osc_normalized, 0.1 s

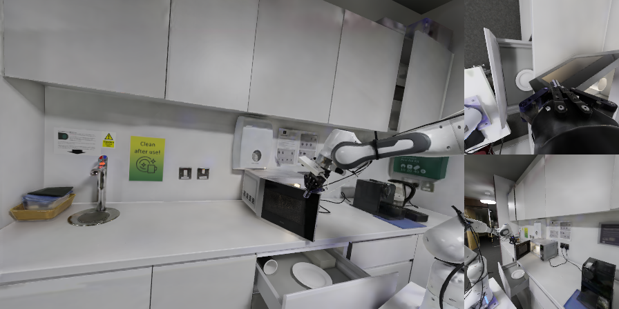R 454 196 239, 36 7 -93, 92 -18 34, 1. Camera -119 958 480, 86 -50 -9, -49 -87 10

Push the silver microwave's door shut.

[0.030, -0.107, 0.001, 0.000, 0.000, 0.000, 0.99]
